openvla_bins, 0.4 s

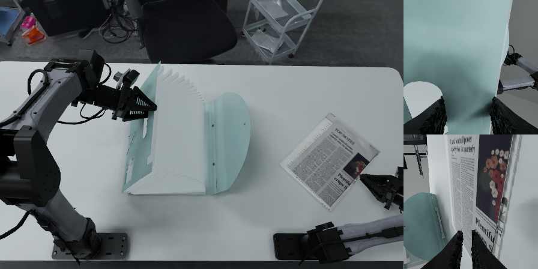R 505 136 795, -62 -39 68, 28 70 66, 11. L -143 -66 710, 87 25 43, 50 -39 -78, 42. Camera 809, 2 -44 -90

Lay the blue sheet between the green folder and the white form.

101 79 100 122 134 128 48 128 128 128 128 128 128 0
